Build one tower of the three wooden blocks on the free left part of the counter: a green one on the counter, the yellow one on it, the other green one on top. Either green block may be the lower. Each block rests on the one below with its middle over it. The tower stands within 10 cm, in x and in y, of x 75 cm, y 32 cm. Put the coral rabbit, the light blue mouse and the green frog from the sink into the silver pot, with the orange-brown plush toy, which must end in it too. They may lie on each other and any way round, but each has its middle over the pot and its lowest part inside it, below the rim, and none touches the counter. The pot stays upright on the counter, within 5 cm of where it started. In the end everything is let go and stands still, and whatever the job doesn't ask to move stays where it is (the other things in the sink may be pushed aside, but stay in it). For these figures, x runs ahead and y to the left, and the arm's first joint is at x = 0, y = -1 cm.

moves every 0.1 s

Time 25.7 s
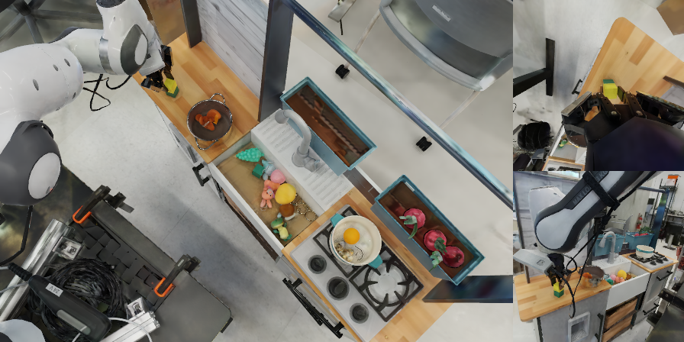C573 R434753398511599495536500593042e401630298

R500499499500500500512
hold
hold
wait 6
R498484495
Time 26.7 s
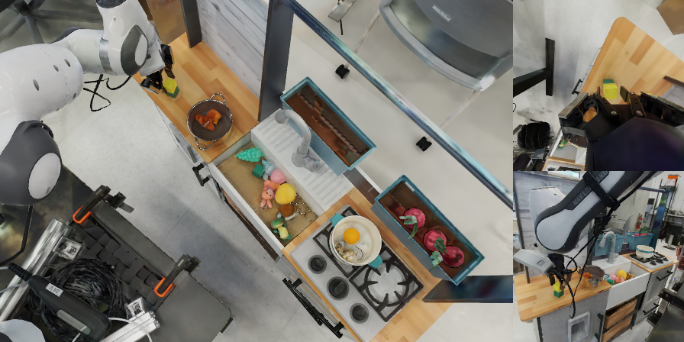C573 R434753398511599496536500593050e401628298

R496471490
R501452475500495500500
R507437462499490500500
R525445449499479500500
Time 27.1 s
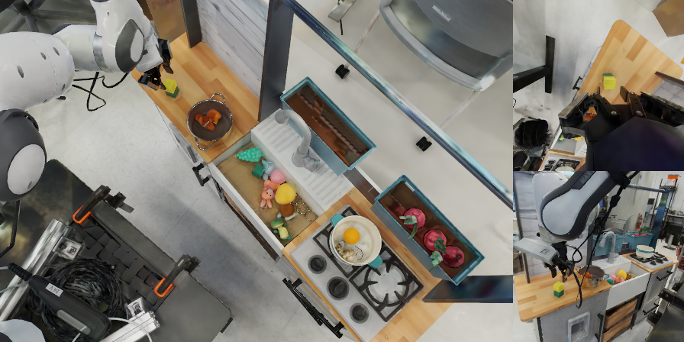C573 R436742395513599498531498595050e402616296

R539458439499471501500
R552481436499465501500
R556500437500462502500
R555511441500461502500
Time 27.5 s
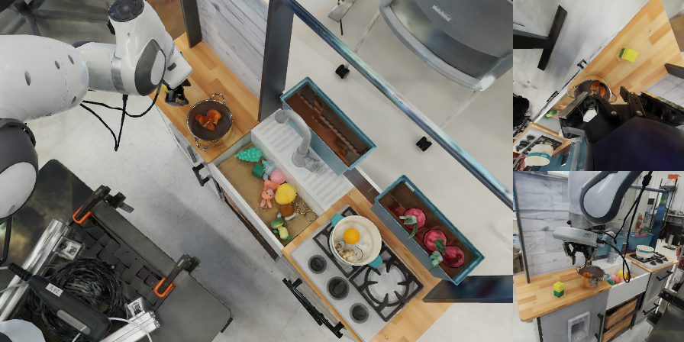C573 R454736377514599501500499600050e411601288

R553515446501460502500
R553514449502460502500
R553512452502460502500
R556512453502460501500
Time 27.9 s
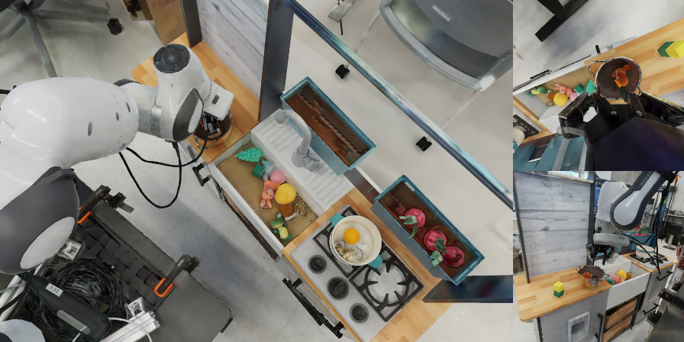C573 R472742359511599506462499592050e426600278

R559512455503460501500
R561521460503461501500
R563530465504463501500
R557543477504468500500
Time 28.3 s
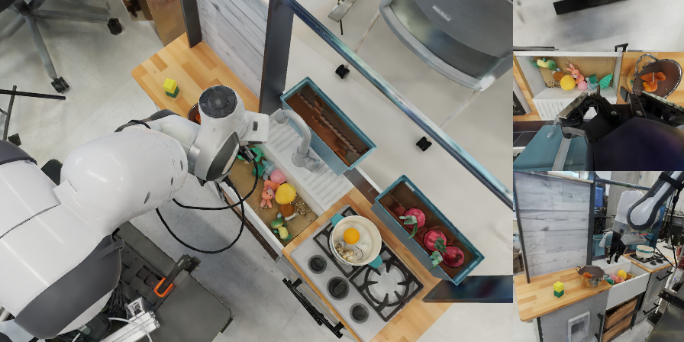C573 R490746342507599509431498572050e440603265

R554552489505473500500
R540554502504481500500
R528552510504487500500
R514538511503492500500
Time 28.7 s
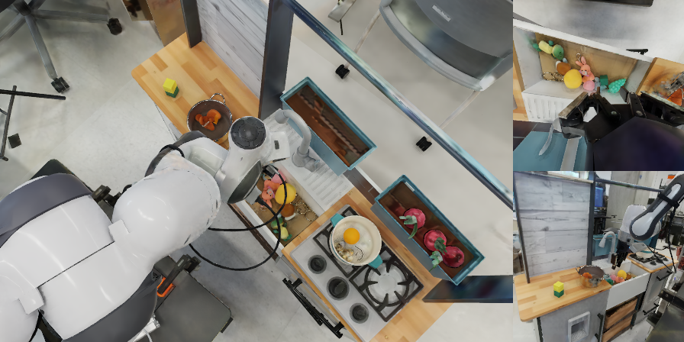C573 R498759337504599512418496558050e447615260

R506523508503496500500
R506511507502498499500
R510504507502498499500
R511502507
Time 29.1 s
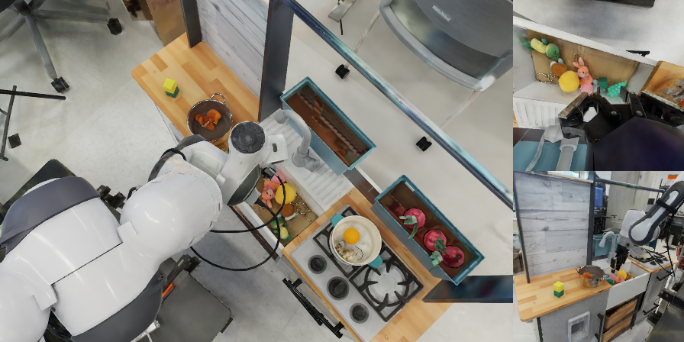C573 R497763337503599513417496556050e448619260

R511502507
R511502507
R511502506
R510503506
R507504504
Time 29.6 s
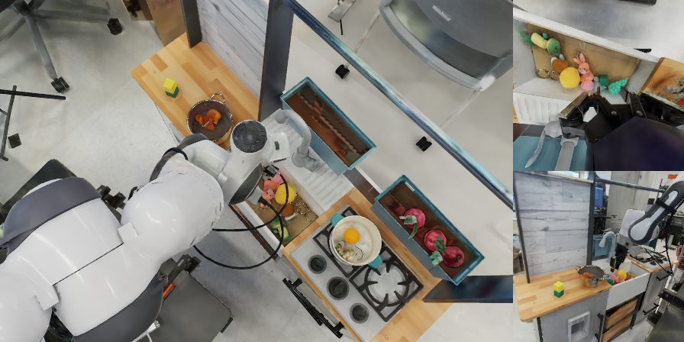C573 R499762339505599514417496555050e448620260

R504505502
R501504500
hold
hold
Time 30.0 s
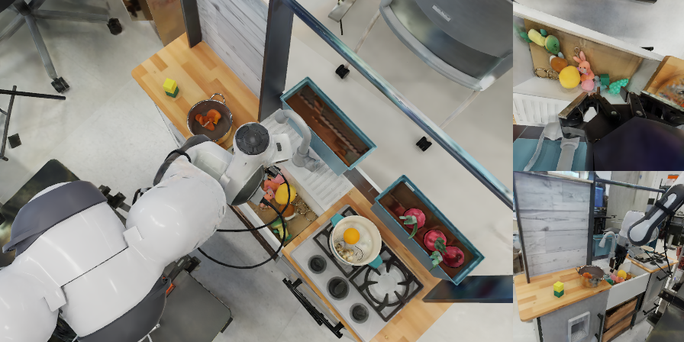C573 R500764339504599515417495555050e449622260

R499498500
R499498499
R499498498
R499498498
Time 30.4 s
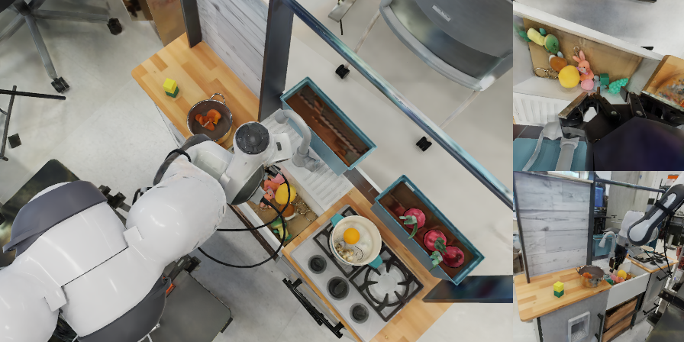C573 R500764339504599515417495555050e449622260

R499498498
R499498498
R499498499
R499498499
R500498499
R500498499
R500498499
R499498499
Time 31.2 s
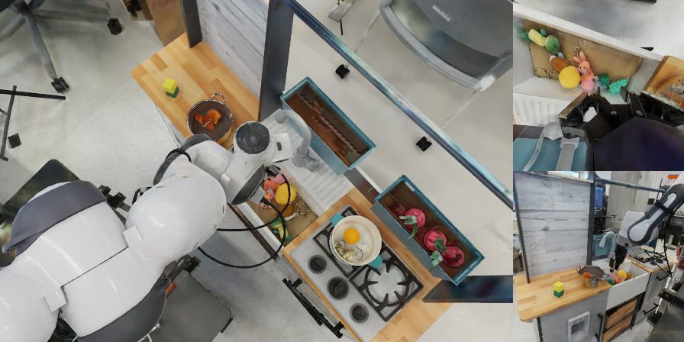C573 R500764339504599515417495555050e449622260

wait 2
R498500499
R498500499
R503512503
R507524507500500501500
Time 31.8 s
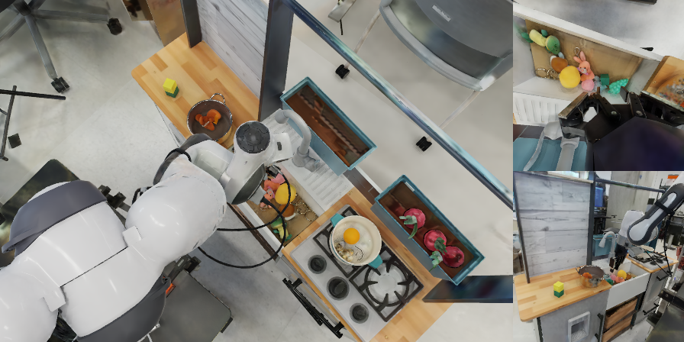C573 R500764339504599514416496555050e449623260

R510537510
R512548514
R509546513
R506540510
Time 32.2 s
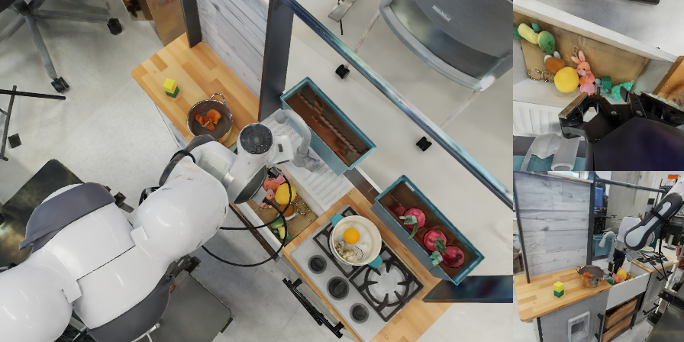C573 R500773340503599513416495554050e448631261

R505533509
R507528509
R509526509
R508527509
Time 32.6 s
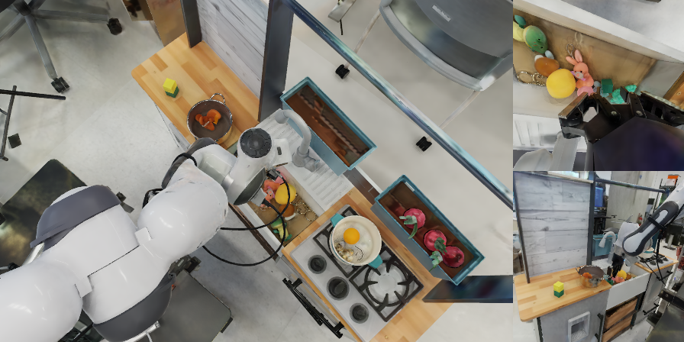C573 R500779340503599513416495554050e447637262

R508528508
R507529508
R505526506
R502522504
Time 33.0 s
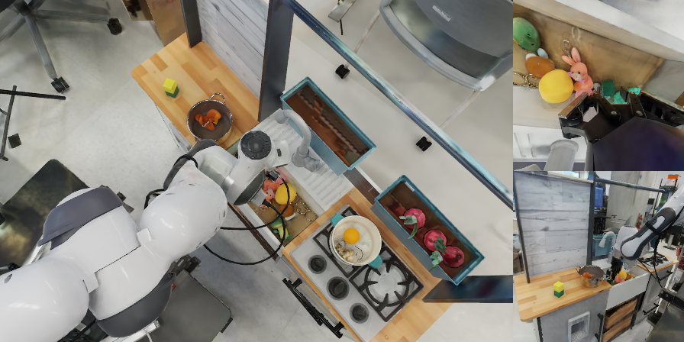C573 R500784341503599513416495554050e446643263

R502517503
R504512503
R506510503
R506509504
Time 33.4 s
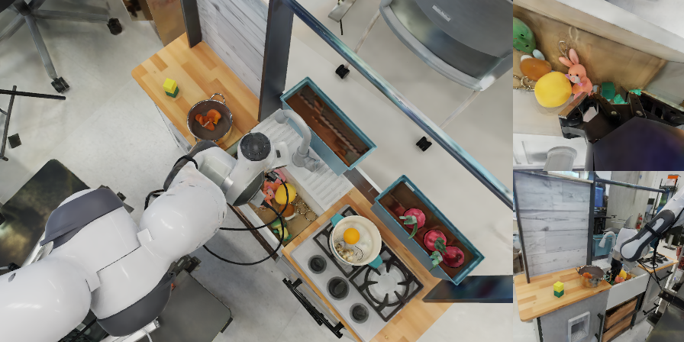C573 R500785341502599513416495554050e446645263

R505508503
R504507503
R503504502
R502501502
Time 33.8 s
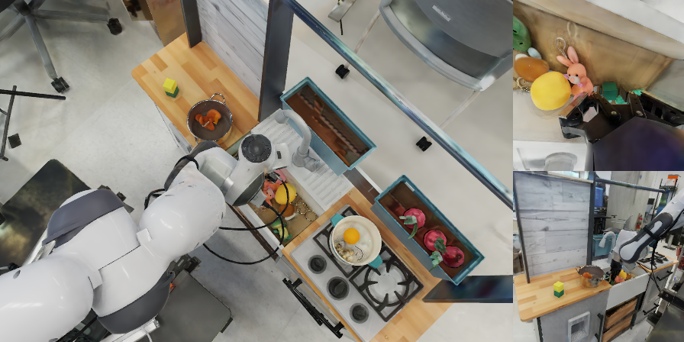C573 R500788342503599514416495555050e445647263

R502499501
R501498500
hold
hold
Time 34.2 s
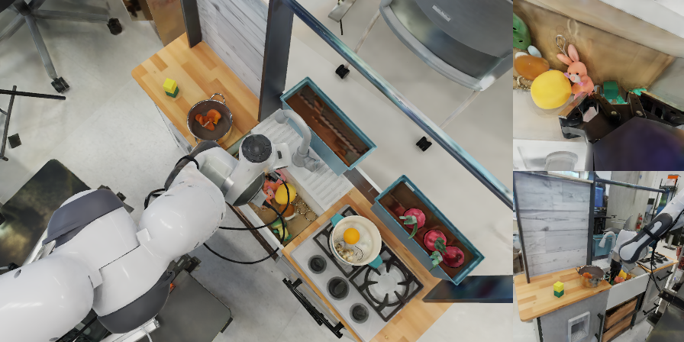C573 R501788342504599514417495555050e445648263

hold
R498499499
R498499499
R498499499
R498499499
R498499499
R498499499
R498499499
R498499499
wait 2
R500498499
R501498499
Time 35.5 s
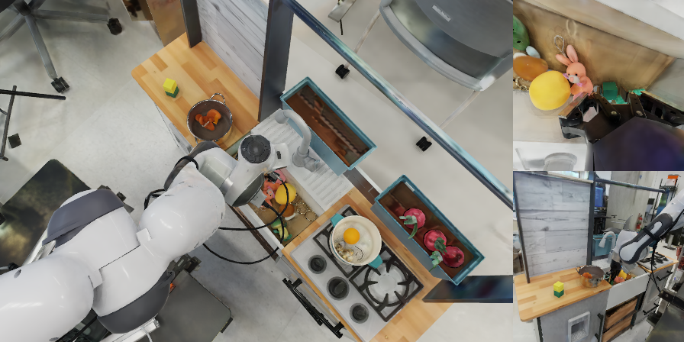C573 R501788342503599515416495555050e445648263

R501498499500500500460
R500498499500500500460
R500499499500500500460
R500500499500500500465
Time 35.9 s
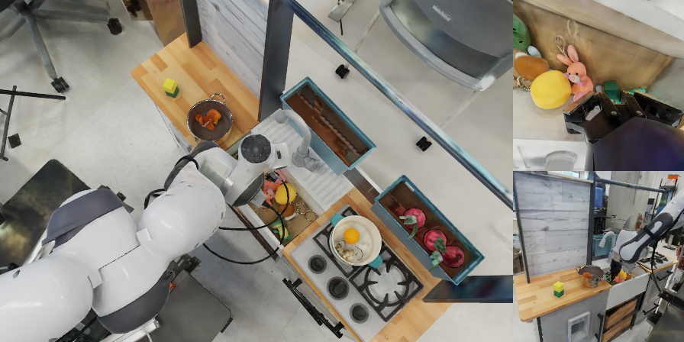C573 R501787342503599515416495555029e445647263

R500500499500500500472
R500500500500500500472
R500500500500500500472
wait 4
R495484494
R490467488
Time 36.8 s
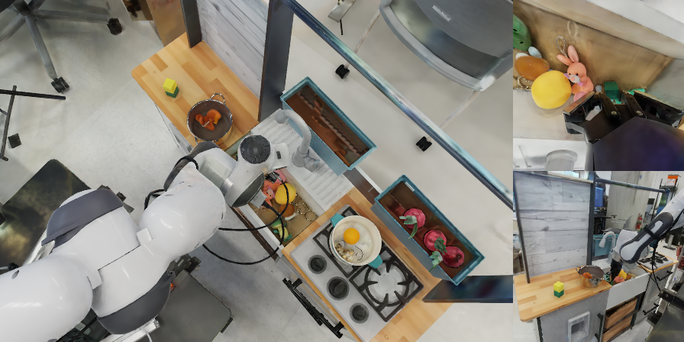C573 R500786342504599515416495554029e445644263

R486443480
R482423474
R482413472
R482411472497500501490
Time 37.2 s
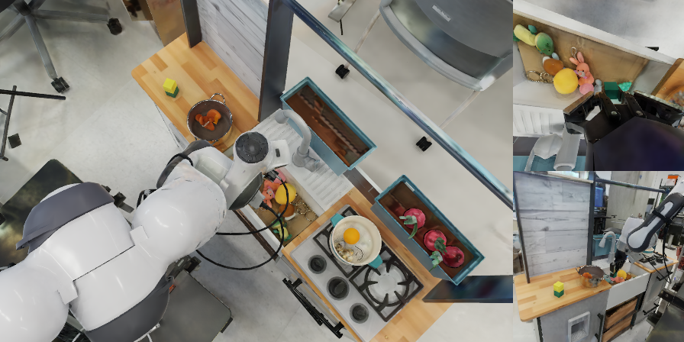C573 R499768338504599517416495554029e448625260

R478414479
R474419488
R464436512500498501490
R456450533501497500490
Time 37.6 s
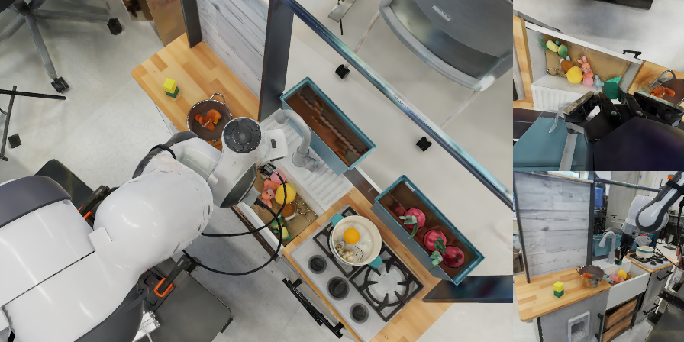C573 R495745336505599516416496553029e445604257

R449473556501496500490
R447491572501495498490
R443500579502494498490
R444503579503494496490
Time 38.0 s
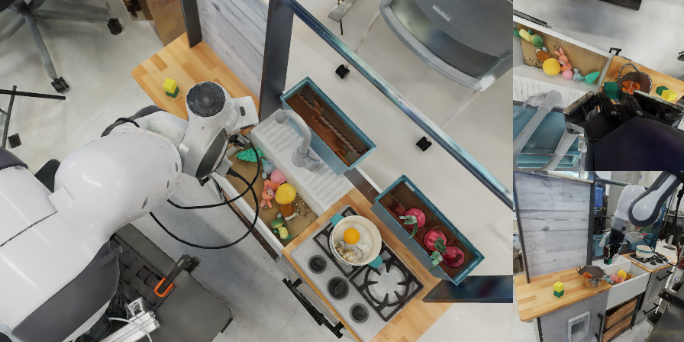C573 R476740353504598518412495548029e438599265

R449503578504495495490
R451504578504495495490
R451505578504495495490
R451505580504495495490
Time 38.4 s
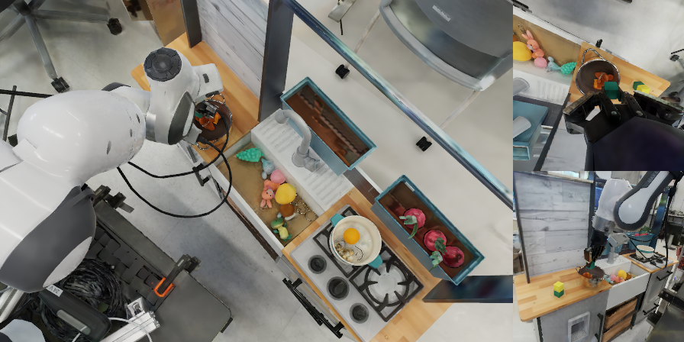C573 R458738373506598521410496542029e428600276

R451505578504495495490
R452506576504495495490
R457508568504496495490
R462510560503497495490
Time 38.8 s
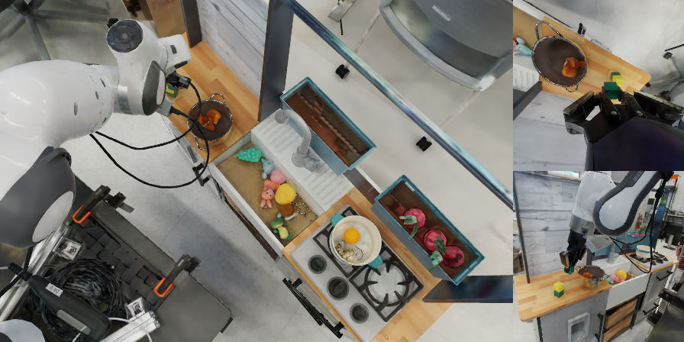C573 R441737391507596526407497537029e419604285

R476518544502498496490
R487525531501499496490
R497528518500500497490
R502528512
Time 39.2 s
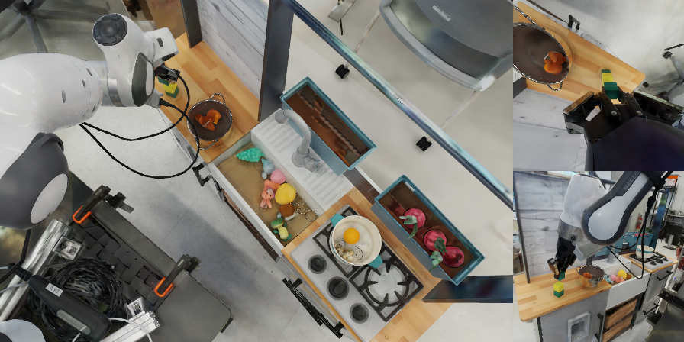C573 R435742396509596526407499536029e414609289

R502524509
R501520509
R499514511
R498510513502499498490
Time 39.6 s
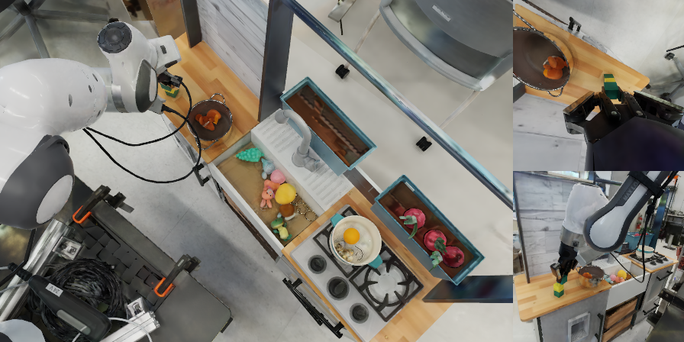C573 R436746394509596526407499536029e415611290

R498507514502499498490
R498506514
R498506514
R498506514
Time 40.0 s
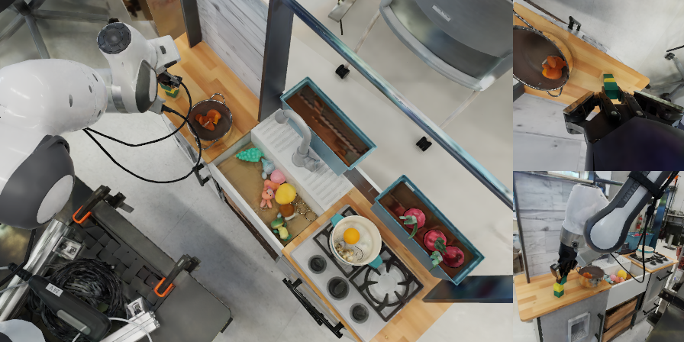C573 R435746395509596526407499536029e415612290

R499506513
R501504512
R503501509
R503499505
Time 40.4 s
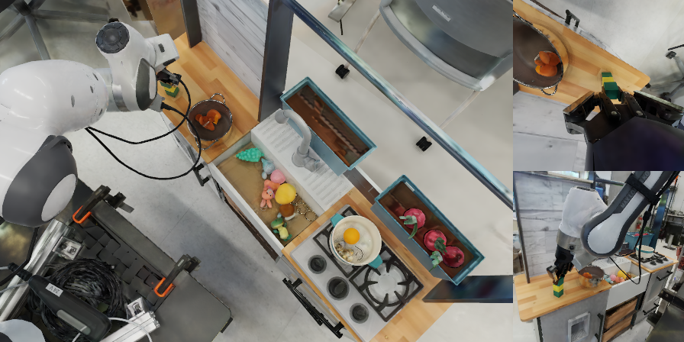C573 R435748398510596527406500535029e414615291

R502499501
R501499499
hold
R500499498
R500499498
R500499498
R500499498
R500499498
R500499498
R500499498
R500499498
R500500498
R500500498
R500499498
R500499498
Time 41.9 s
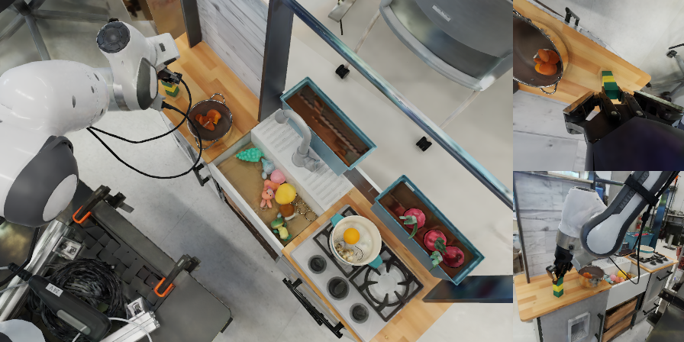C573 R435748398510596528407500535029e414616291

R500499498499500500520
R500499498499500500520
R500499498499500500520
R500499499500500500512
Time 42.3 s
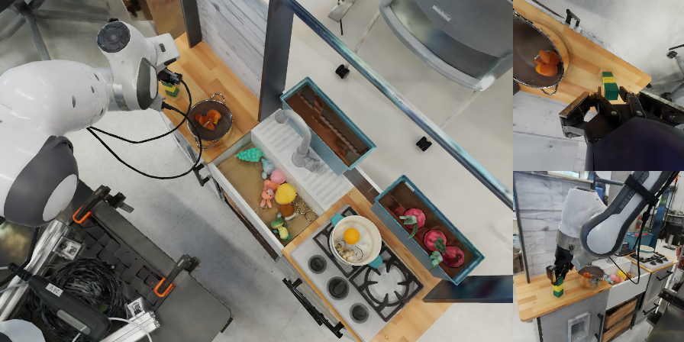C573 R435748398510596527407500536047e414616291

hold
hold
hold
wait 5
R497484491
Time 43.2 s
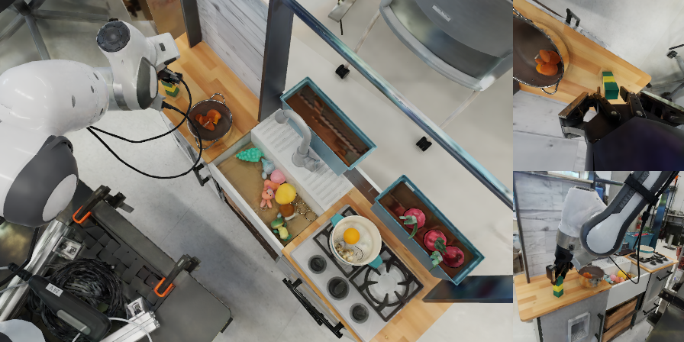C573 R435747398510596527407500536049e414614291

R495468482
R502449464499502500510
R509436448499503501510
R529451438498506502507
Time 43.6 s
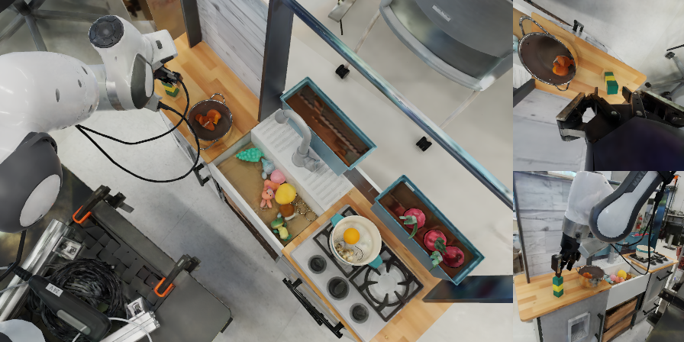C573 R438736390511596525407501538059e415603287

R544470434497507503500
R554497436496509504500
R557516442496508505500
R556526447496508506500
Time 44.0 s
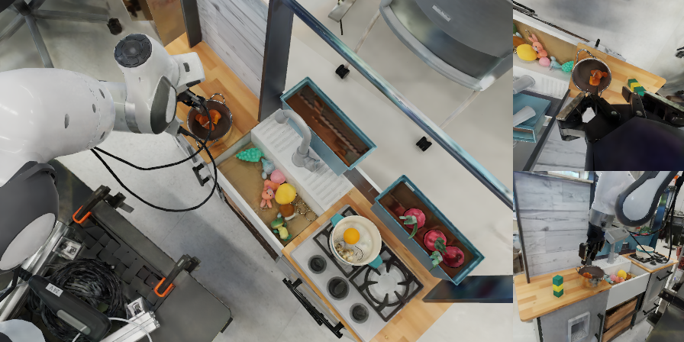C573 R457733370513597519412502547058e423593277

R555529450497507506500
R555529452497507506500
R556530453497507506500
R557531453497508506500
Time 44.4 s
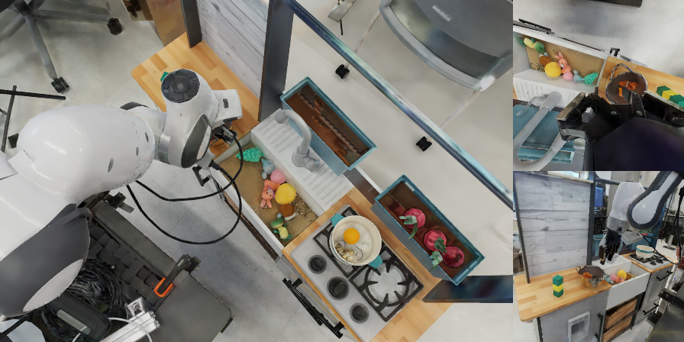C573 R476740350511599512417502555058e432596270

R559531455497508506500
R562534458498508506500
R565537460498507505500
R561542466498507505500
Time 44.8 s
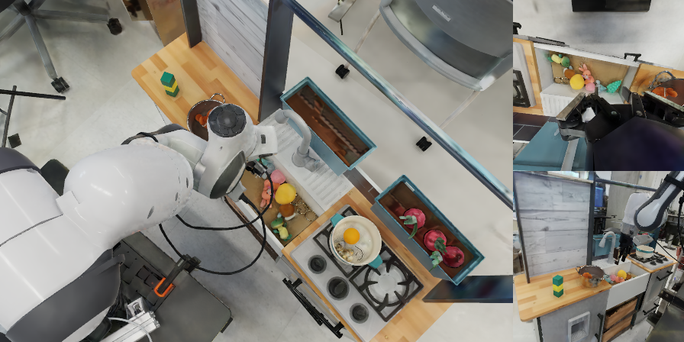C573 R495747331508599506423502563058e441601262

R557546472499506505500
R544548483500504504500
R534549492501503503500
R517540499
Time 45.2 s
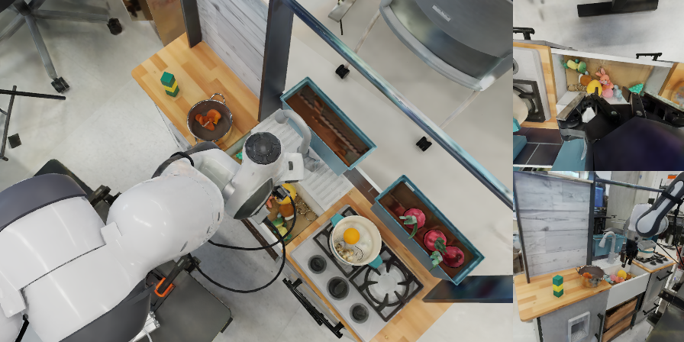C573 R507758320505600503426502568058e447610258

R504529502
R500518507
R502510510
R505506511
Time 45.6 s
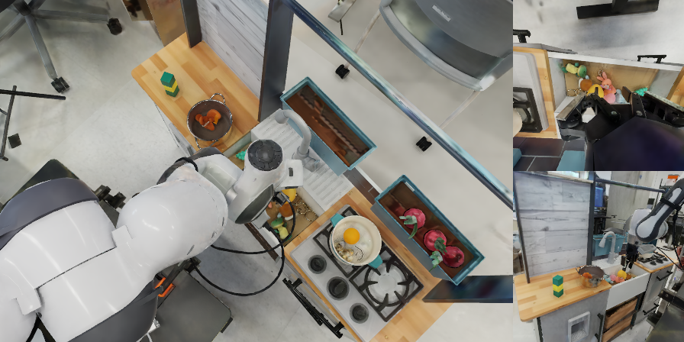C573 R506762319504600502427501568058e448614258

R505506511
R505506511
R505506510
R504507509
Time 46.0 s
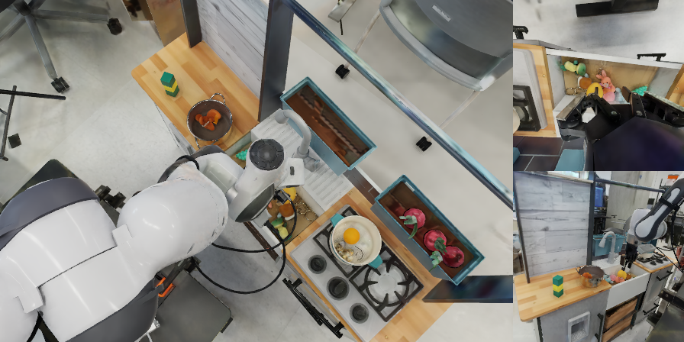C573 R507763320504600504426500568058e448615259

R502506506
R501504503
hold
hold
